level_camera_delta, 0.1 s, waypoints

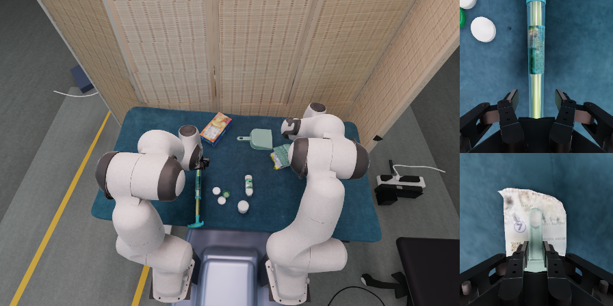R 379 1146 725, 0 100 -1, 37 -1 -93, 20. L -168 1138 597, 0 100 0, -100 0 -4, 54. Camera 1208, 0 86 52, 100 0 0

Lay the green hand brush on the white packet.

R500506501500500500480 L501501500500499501501
